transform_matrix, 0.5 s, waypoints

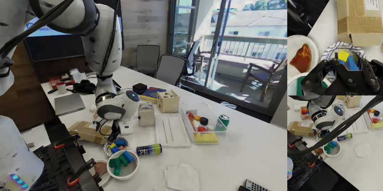R 372 49 76, -21 39 -90, 88 48 1, 45. Camera 134 -514 655, 58 68 -46, 75 -66 -2
matrix: -0.438 0.875 -0.205 0.372 0.781 0.484 0.394 0.049 0.445 0.012 -0.896 0.076; gripper: 0.045

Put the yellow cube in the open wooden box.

matrix: -0.458 0.856 -0.240 0.368 0.752 0.517 0.408 0.061 0.474 0.006 -0.881 0.040; gripper: 0.044
